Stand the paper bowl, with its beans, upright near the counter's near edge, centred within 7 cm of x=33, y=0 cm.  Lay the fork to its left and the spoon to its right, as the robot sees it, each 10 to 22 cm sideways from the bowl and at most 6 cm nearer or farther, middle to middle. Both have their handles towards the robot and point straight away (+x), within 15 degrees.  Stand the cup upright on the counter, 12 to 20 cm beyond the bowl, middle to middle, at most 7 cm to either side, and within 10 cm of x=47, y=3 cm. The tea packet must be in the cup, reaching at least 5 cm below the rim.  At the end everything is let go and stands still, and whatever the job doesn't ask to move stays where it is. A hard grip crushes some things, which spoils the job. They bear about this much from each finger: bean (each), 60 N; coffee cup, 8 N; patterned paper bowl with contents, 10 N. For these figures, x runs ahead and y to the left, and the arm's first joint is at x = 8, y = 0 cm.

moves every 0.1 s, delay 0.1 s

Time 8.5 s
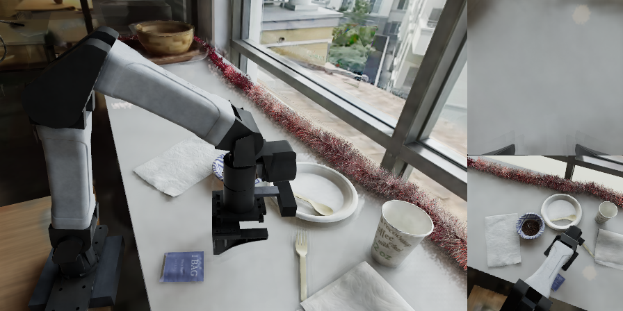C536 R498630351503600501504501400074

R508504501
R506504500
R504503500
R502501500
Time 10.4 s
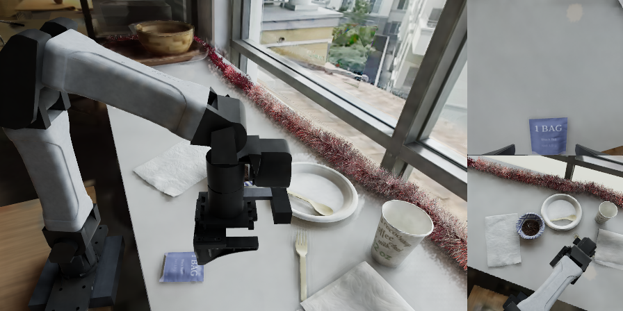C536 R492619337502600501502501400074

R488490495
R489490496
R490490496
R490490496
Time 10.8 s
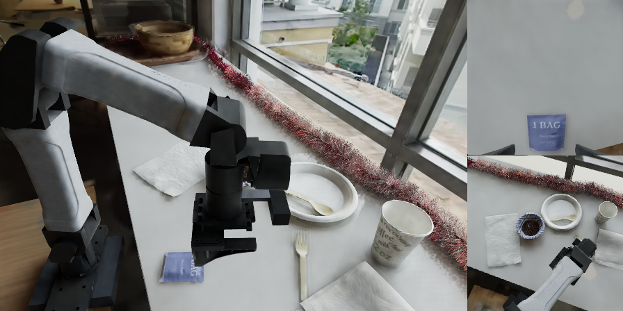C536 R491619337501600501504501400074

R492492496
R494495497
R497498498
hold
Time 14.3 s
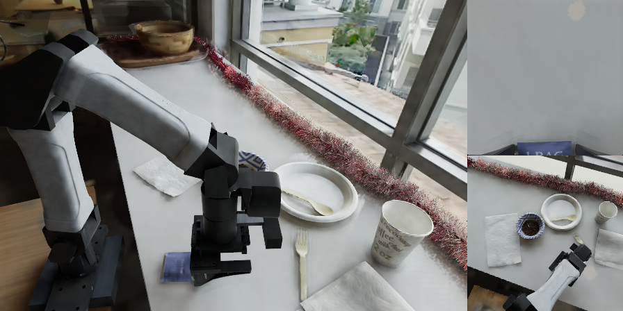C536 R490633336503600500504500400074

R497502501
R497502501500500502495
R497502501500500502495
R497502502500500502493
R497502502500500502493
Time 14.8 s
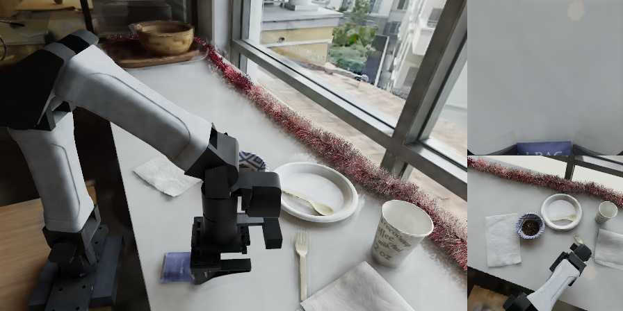C536 R490633336502600500504500400067

R497502502500500502495
R497502501500500502493
R497502501500500502495
R497502501500500502495
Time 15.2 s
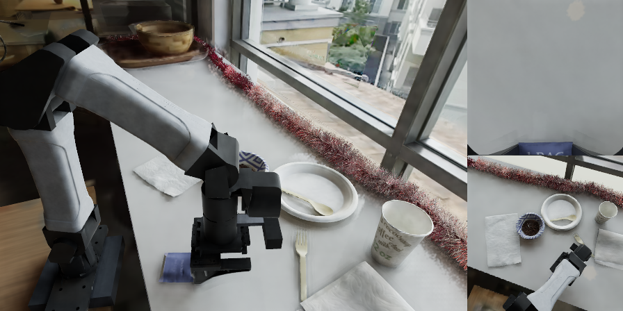C536 R490633336502600500504500400063

R497496501500500502507
R498490501
R505475502500500500500
R512460503500500497500
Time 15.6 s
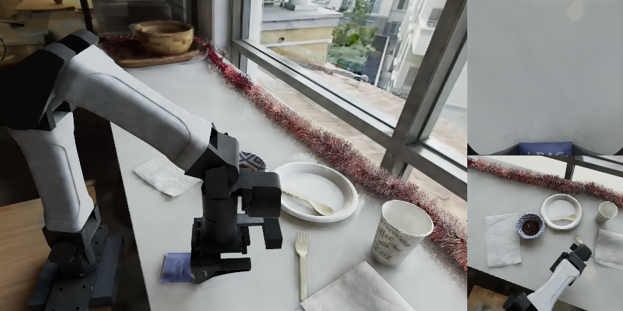C536 R490632336502600500504500400062

R534450505501500489500
R550447507501500482500
R562448510502500477500
R569452513502500474500
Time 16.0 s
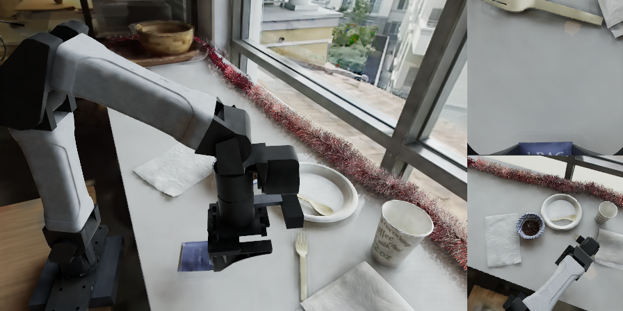C536 R501620335514599500504499400062

R575455515503500473500
R582456517503500470500
R587454517504500467500
R590450519504500465500
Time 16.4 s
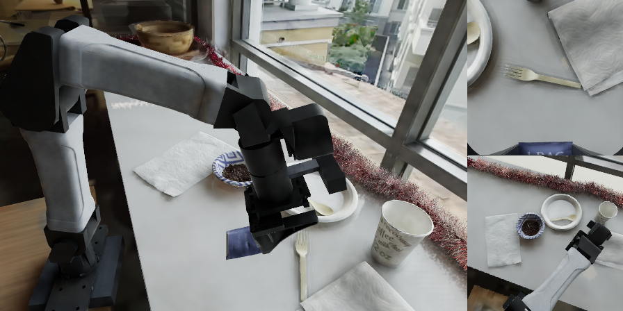C536 R523610337537593500504498400062

R591448519504500465500
R592446520504500464500
R583448518504500467500
R573450517504500469500
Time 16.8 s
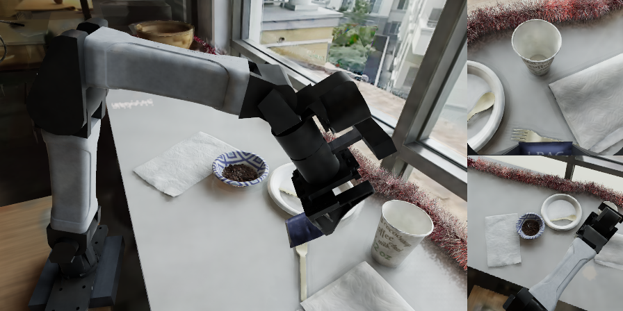C536 R548600339563578501504498400062

R555457515504500476500
R541462513503500480500
R526469512503500486500
R517474511502500490500
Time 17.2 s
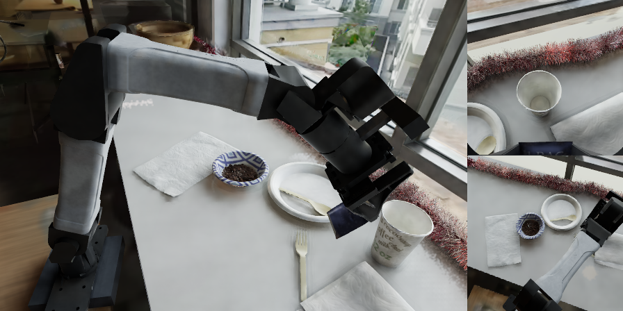C536 R563593341577564502503498400062

R511478510502500493500
R509480510502500494500
R508481509502500494500
R507481509502500494500
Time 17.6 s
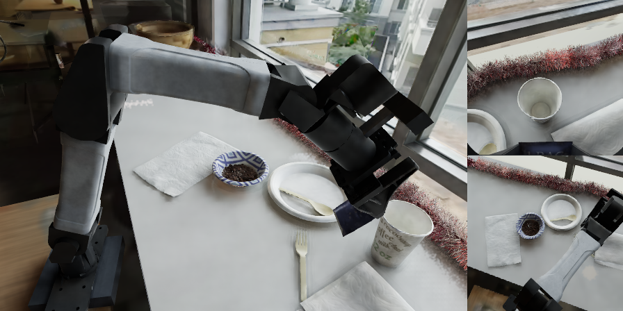C536 R564592341578562502503499400062

R506483508502500495500
R504488505501500496500
R502493501
R500498499
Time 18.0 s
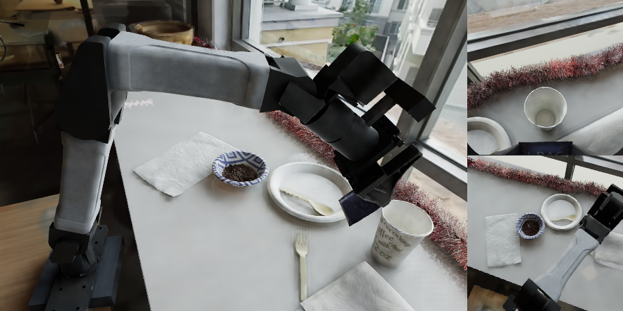C536 R566588344581559503504500400062

R499499498
R498499498
R498499498
R498500499
R499500499
R499500499
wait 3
R505497500500500496500
R512495500500500492500
R528489501501500480500
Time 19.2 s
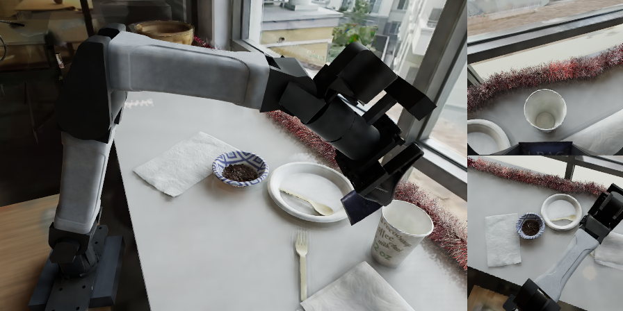C536 R568587344582557503503500400062

R541486502501499471500
R548486502502499468500
R553481502502499466500
R547493502501499473500
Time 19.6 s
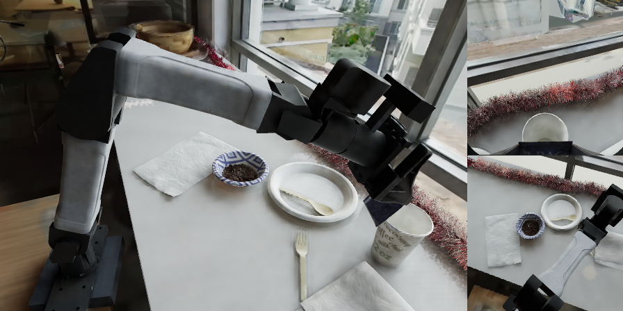C536 R577585344593536503503500400062

R537516502501499483500
R522538501500499493500
R512548500
R506549500
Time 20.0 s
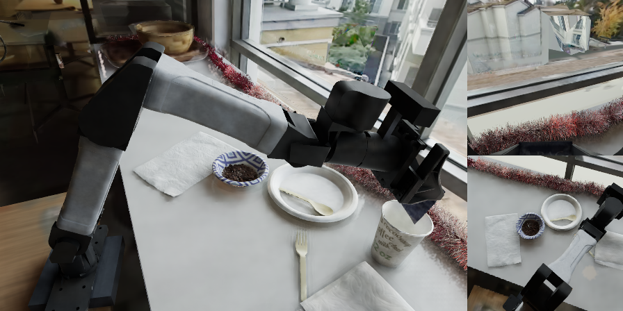C536 R588585344599517503503500400062

R504546500
R504537500
R502532500
R502525500
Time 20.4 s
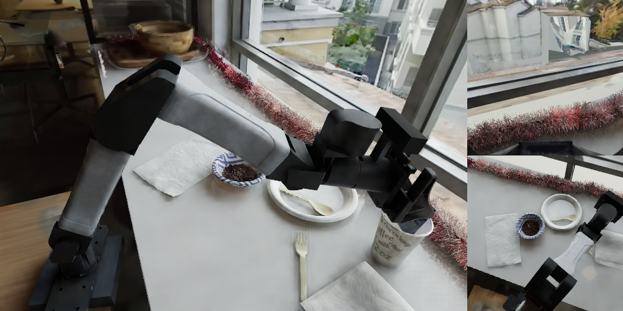C536 R589595344599516503503500400062

R501521500
R501520500500499503514
R500522500500499503512
R499524500499499504508
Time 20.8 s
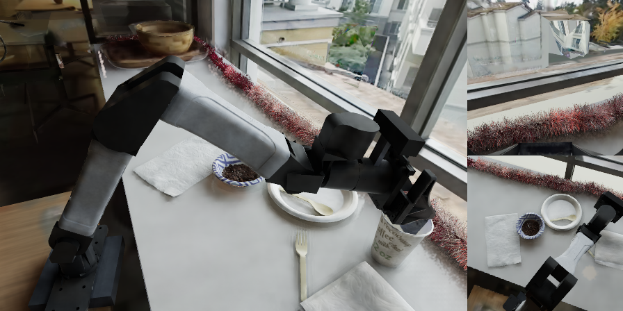C536 R589594344599513503503500400070

R499524500499499504500
R499524500499499505500
R499518500500499504500
R499508500
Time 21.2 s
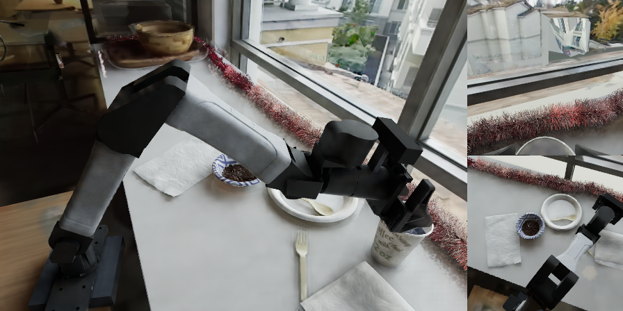C536 R589599344599516503503500400074

hold
R500497501
R500498501
R500497501
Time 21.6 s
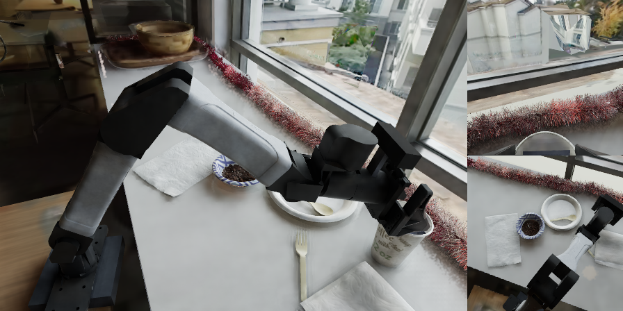C536 R589601345598517504504500400074

R500497501
R500497501
R500497500
R500497500
R500497500
R500498500
R500498500
R500498500
R500498500
R497493499
R495487499
R486476501499500501500
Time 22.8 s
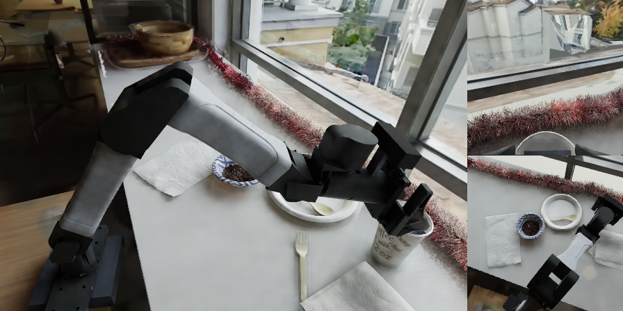C536 R589601345598517504504500400074

R478462502
R464457511495496503500
R454459518491492505500
R441478534484487510466
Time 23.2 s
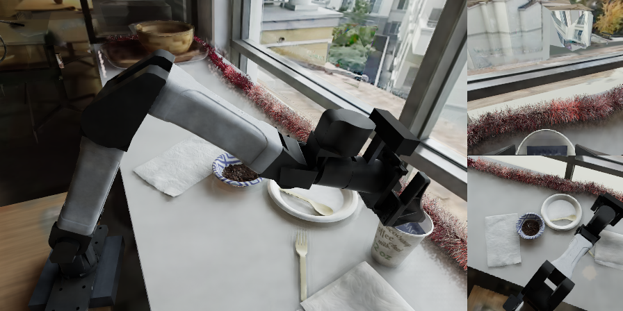C536 R583593345598520505505499400074

R433501547479482516466
R427519554475481520480
R425526552473481521500
R423525546471484519506
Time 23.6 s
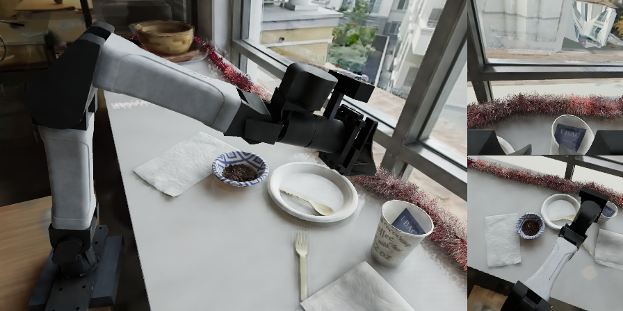C536 R565588361593532518523484404038

R423522539469486516500
R424518535468489513500
R425516532467491510500
R426518529467493507500
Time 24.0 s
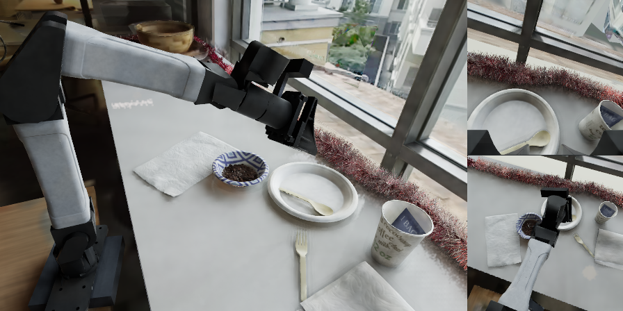C536 R543592381583550525546466418039

R427519525466494505500
R430522522467496503500
R433523520468498500500
R437527518469500497500
